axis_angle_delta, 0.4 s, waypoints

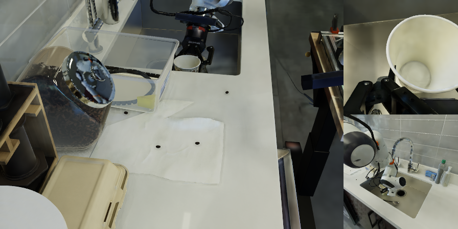R 567 74 62, 16 69 -70, 98 -22 0, 77. Camera 492 1124 767, 9 -76 -64, -99 -11 -1

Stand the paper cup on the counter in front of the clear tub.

position: 0.0 0.8 2.9; rotation: 0.03 0.90 0.44 0.3; gripper: 7.7
